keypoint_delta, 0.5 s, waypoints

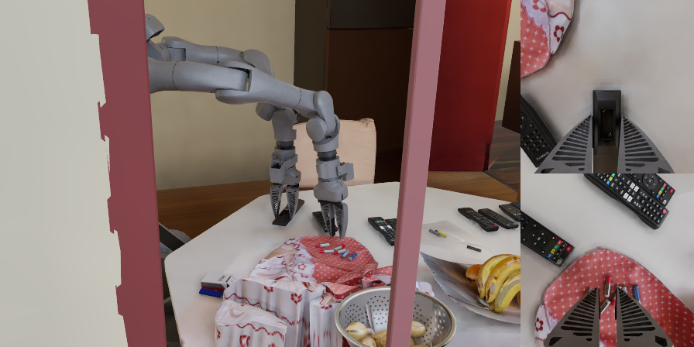R 234 778 1604, 15 99 -6, 70 -15 -70, 27. L 81 809 1811, 0 100 0, -93 1 36, 45. Camera 834, 0 34 94, 100 0 0

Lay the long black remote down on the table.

R500499499497501503504500496 L498504499540499485457500517
